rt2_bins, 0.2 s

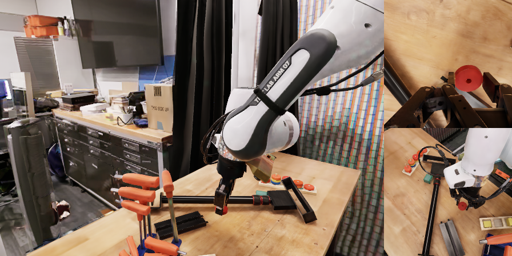R 494 3 94, 16 5 -99, -35 94 -1, 35. Camera 153 463 475, 68 -69 -25, -72 -70 -2

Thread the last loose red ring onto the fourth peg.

0 128 113 132 128 128 128 254
